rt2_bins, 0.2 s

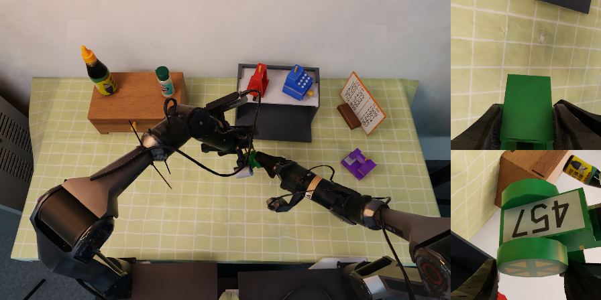R 274 -66 159, 61 75 -27, -22 48 85, 42. L 300 -11 179, 14 -50 -85, 10 -85 51, 30. Camera -13 19 861, 40 2 -91, 2 -100 -1

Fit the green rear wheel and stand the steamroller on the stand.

0 128 129 129 128 128 131 255 128 128 128 128 128 128 255
